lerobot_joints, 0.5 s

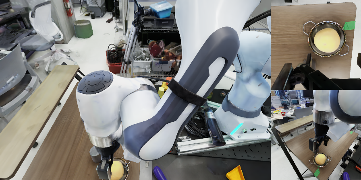R joints 46 20 -17 -130 11 150 19, 471 262 99, 1 2 -100, -2 100 2, 82. Camera 361 471 626, 10 -73 -67, -99 -13 0
{"j1.pos": 46.4, "j2.pos": 20.0, "j3.pos": -16.9, "j4.pos": -130.4, "j5.pos": 11.3, "j6.pos": 150.4, "j7.pos": 19.3, "grip.pos": 93}

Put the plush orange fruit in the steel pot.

{"j1.pos": 47.1, "j2.pos": 18.9, "j3.pos": -17.8, "j4.pos": -130.6, "j5.pos": 9.7, "j6.pos": 148.6, "j7.pos": 21.1, "grip.pos": 93}
